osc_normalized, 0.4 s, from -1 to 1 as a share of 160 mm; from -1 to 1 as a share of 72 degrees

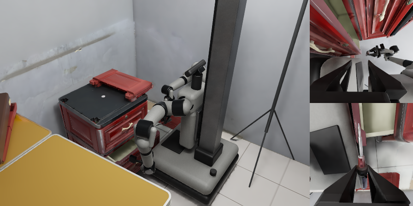R 224 -39 284, -5 18 -98, 98 -19 -8, 27. L 166 241 256, 60 -80 -6, -10 -15 98, 43. Camera -600 1236 1483, 48 -67 -56, -82 -58 0

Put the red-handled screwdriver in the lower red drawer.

[0.000, 0.534, 0.095, 0.027, 0.016, 0.102, 1.00, 0.152, -0.279, 0.333, 0.064, -0.064, -0.112, 0.02]
